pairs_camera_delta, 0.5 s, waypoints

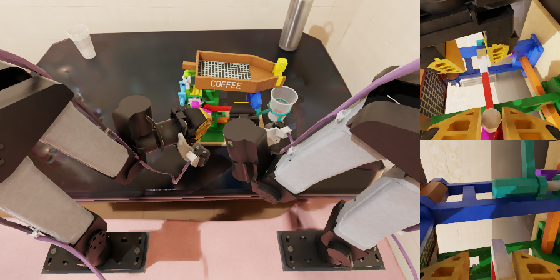R 75 -69 571, 2 -71 70, 0 70 71, 31. L -8 -47 558, 85 -29 43, -20 58 79, 13. Camera 547, 0 -57 -82

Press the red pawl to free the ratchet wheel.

R: position x=+0 y=+0 z=+0 grip=-1 | L: position x=+4 y=-17 z=-17 rotation rx=+2.0 ry=+0.3 rz=-1.1 grip=-13
